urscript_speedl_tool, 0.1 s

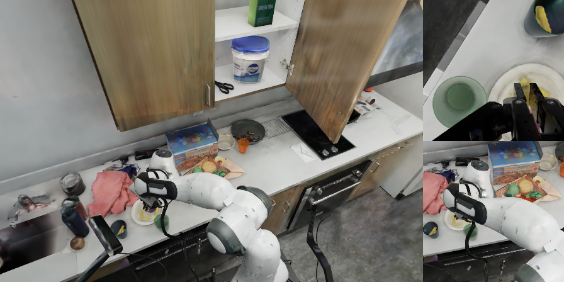R -312 1077 638, -34 92 -18, -81 -19 56, 11. Camera 1251, 0 70 71, 100 0 0

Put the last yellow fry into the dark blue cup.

speedl(in_tool([0.112, 0.068, 0.064, -0.03, 0.18, 0.12]), a=5)
rq_move(255)
